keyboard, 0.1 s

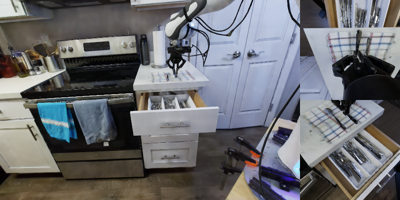R 154 278 968, -2 100 3, -100 -3 6, 14. Camera 318, -3 44 90, 100 7 0

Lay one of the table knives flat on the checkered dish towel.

> f3 w1 x14
